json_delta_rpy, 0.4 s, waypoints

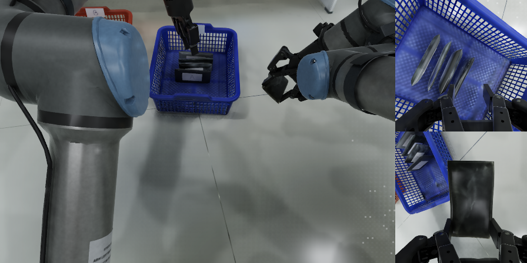R 517 -208 179, 15 50 -85, -44 -74 -51, 54. L 733 -2 136, -17 -24 -96, -87 -41 26, 44. Camera 0 -3 703, 60 -2 -80, -1 -100 2

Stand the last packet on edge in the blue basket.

{"right": {"position": {"x": 21.4, "y": 20.3, "z": 26.3}, "rotation": {"roll": 4.7, "pitch": -4.8, "yaw": 9.8}, "grip": 0.16}, "left": {"position": {"x": 8.3, "y": 12.1, "z": 34.9}, "rotation": {"roll": -7.0, "pitch": 11.6, "yaw": 23.4}, "grip": 0.50}}
